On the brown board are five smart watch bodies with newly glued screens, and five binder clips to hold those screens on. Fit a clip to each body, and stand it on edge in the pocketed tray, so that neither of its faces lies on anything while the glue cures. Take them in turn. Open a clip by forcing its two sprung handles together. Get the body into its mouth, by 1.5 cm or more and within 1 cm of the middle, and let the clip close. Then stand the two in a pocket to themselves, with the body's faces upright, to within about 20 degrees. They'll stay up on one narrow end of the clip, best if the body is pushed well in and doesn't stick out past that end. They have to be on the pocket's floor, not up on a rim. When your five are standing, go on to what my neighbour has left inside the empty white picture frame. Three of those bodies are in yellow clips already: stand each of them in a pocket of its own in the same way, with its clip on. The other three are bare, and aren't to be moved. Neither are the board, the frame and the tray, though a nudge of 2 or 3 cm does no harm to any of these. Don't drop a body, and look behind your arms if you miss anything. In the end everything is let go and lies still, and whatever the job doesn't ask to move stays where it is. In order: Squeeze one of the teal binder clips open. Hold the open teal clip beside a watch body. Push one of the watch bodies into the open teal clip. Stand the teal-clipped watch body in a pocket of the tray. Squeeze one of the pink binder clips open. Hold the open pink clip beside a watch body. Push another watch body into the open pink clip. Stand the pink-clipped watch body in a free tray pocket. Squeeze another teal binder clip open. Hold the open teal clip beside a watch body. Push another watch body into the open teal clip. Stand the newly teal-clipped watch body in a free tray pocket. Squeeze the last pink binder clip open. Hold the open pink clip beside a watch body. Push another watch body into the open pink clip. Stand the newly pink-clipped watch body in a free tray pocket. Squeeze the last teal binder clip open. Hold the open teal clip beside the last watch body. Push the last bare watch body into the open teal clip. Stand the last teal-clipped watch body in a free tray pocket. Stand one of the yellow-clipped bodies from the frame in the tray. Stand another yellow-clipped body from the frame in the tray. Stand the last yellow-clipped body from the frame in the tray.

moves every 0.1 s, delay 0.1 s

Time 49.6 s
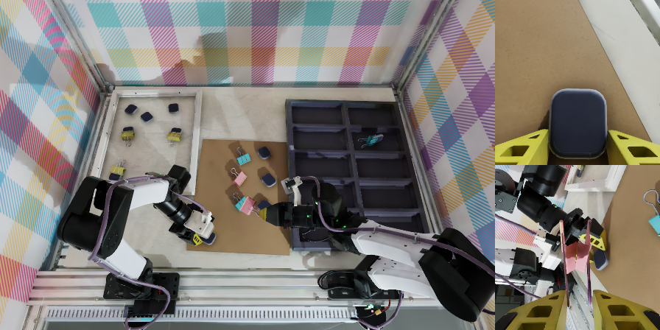C560 R510704333407532519537586536016 L469738328549583473453499412038

L500484503504500500489
L501467506507500499490
L505447509507501497490
L510433511505501495490
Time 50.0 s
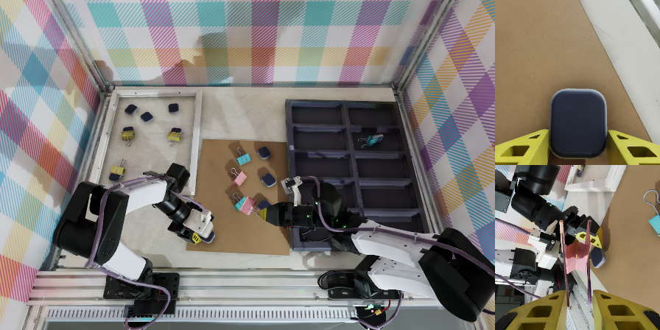C560 R510704333407532519537586536016 L468733330549584477453503412038

L523438525513503489490
L534446536521504483490
L541455540525506479490
L547456547529507475490
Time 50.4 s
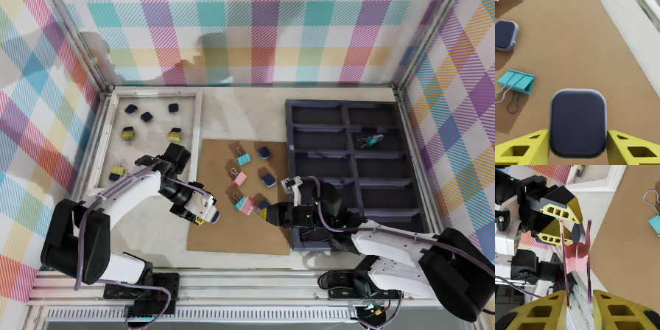C560 R510704333407532519537586536016 L474717340554584490451521415038

L549462534523507478490
L548467518516506483490
L537474508510504487490
L524479508506502489490
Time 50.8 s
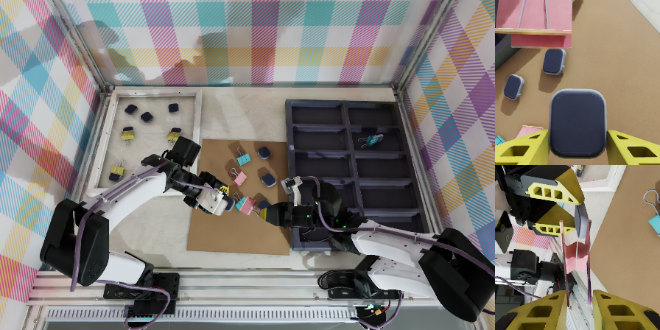C560 R510704333407532519537586536016 L485712345563578499449540424038

L514481511506500490490
L512482510505501491490
L511482509505501491490
L511482509505501492490
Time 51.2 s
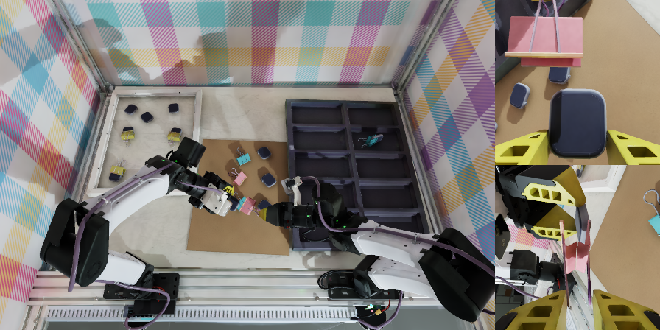C560 R510704333407532519537586536016 L488711346564576499450542424038

L510484508505501493490
L507487506504501494490
L504492503502501496490
L501495501
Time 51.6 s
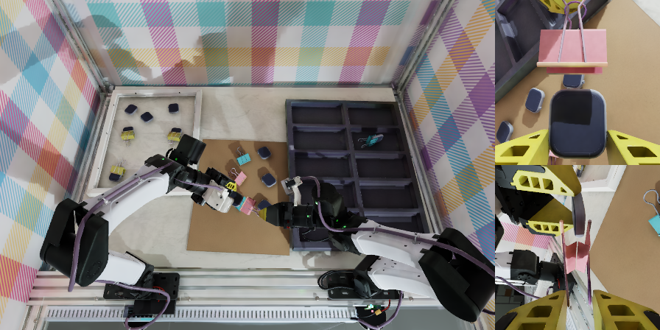C560 R510704333407532519537586536016 L491708347569573501452547426038

L500497500
L499498501
hold
hold
